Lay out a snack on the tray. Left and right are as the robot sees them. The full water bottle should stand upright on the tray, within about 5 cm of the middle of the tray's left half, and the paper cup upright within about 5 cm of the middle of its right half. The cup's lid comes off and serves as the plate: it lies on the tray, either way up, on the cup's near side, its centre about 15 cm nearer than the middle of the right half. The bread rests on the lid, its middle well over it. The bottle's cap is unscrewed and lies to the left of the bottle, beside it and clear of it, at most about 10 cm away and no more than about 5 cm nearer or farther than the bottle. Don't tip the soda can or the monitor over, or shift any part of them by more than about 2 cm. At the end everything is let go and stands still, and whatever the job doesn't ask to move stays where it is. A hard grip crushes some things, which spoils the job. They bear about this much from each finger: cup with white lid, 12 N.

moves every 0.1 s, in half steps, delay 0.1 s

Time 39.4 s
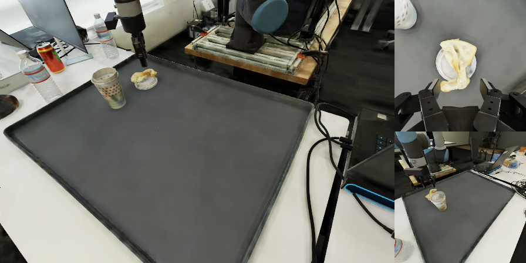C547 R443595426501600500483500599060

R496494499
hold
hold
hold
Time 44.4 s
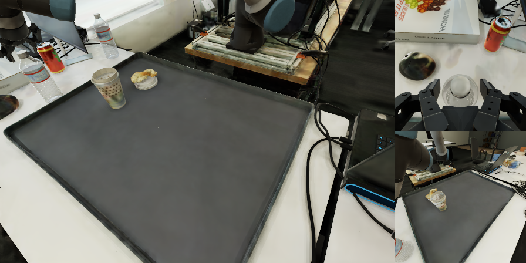C547 R352572406448577537558499582060

R497498503500500502460
R497500503
R500500502500500500460
R500502502500500500462
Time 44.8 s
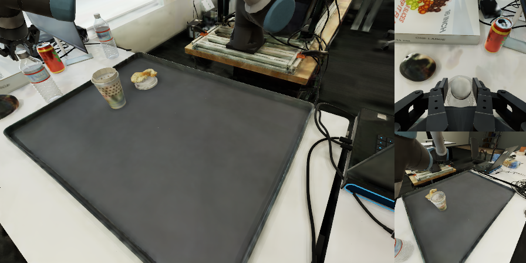C547 R351572406447577537557500582029

R500454502500500500471
R500406500500500500471
R500408500500500500471
R500418500
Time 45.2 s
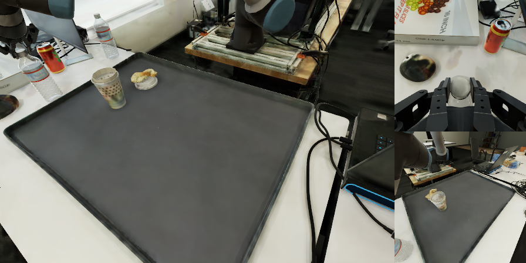C547 R351569406448577537557500582029

R500440500
R500460500
R500470500
R498476500
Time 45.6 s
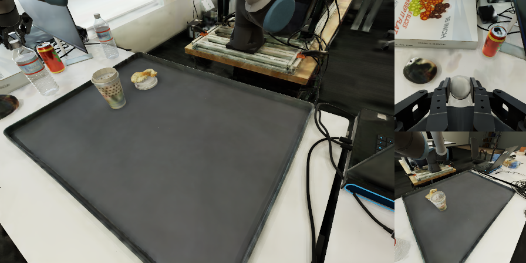C547 R351563407448577537557499582029

R498478500
R499484498
R500490500
R500498500
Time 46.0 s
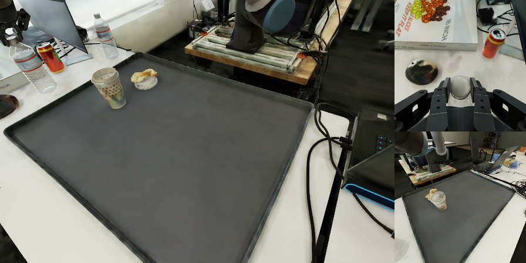C547 R351560407447577537557500582029

hold
R500504500
R500506500
R512506482
R546508439500498498490
R600512374499494496490
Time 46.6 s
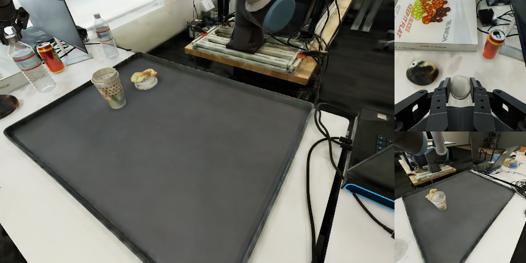C547 R352560406447577537557500582029

R671514303497488495490
R655512326497490495490
R717514285497486495490
R670512340499490496490
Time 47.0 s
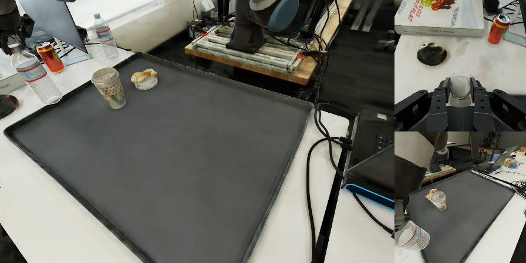C547 R368561385447578534554501584029

R739516305499486496490
R692514353499488496490
R767516324501484496490
R713514368500488498490
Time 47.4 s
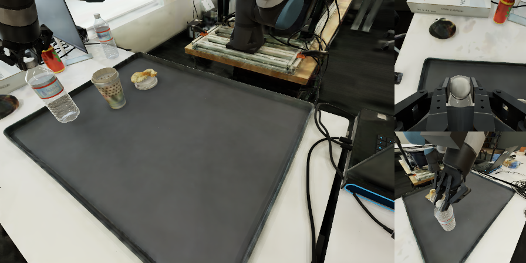C547 R393562364446579530550500587029

R787516349500484498490
R727512388500488498490
R796516380502484500490
R730512416502488500490
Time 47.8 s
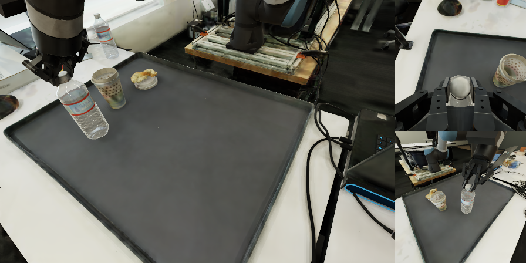C547 R423563347445579527544500590029

R791516418502484500490
R723512445502486500490
R771514452503484503490
R707512470503488503490
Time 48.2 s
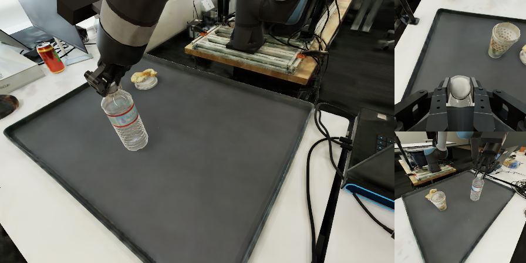C547 R454564337443579524539500592029

R739514480503486503490
R747514492503484505490
R738512502503484505490
R697512509501486504490
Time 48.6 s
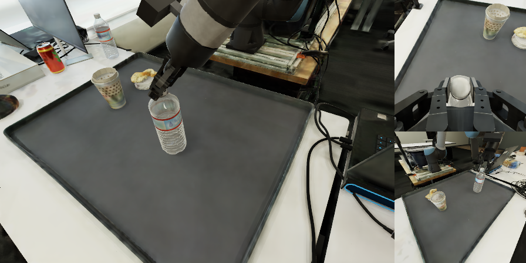C547 R478565334441578521534500594029

R635508510501490502490
R582508510
R543506508
R521506505
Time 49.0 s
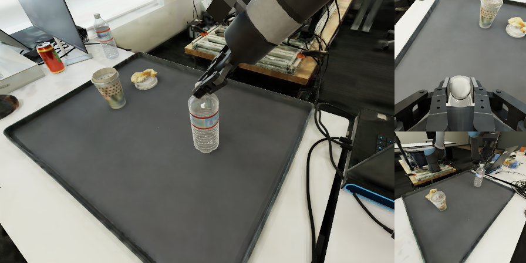C547 R497566335439577519530501596029

R511504505
R507504504
R503504503
R501504502
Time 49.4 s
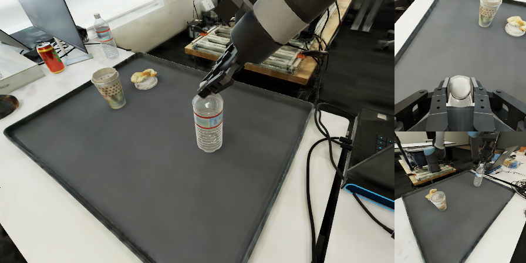C547 R499566335439577519529500596029

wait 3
R498506500
R498510500
R498514500
R498516500
R498518500
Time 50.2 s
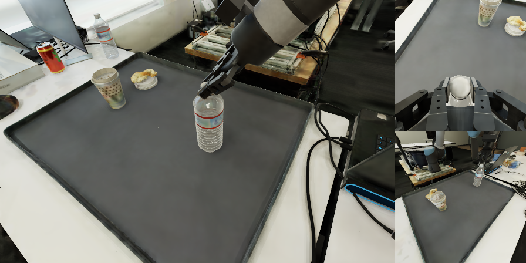C547 R499567336439577519529500596029

R498518500
R498516500
R498516500
R498514500
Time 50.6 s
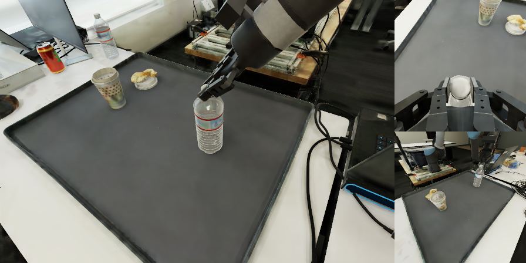C547 R499569336439577519529500596029

R498514500
R498512500
R499512498
R499512498
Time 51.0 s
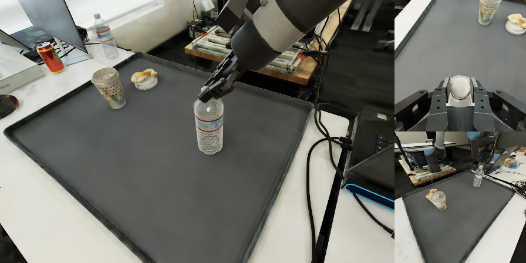C547 R499570336439577519529500596029

R499512498
R498512500
R498512500
R498510500
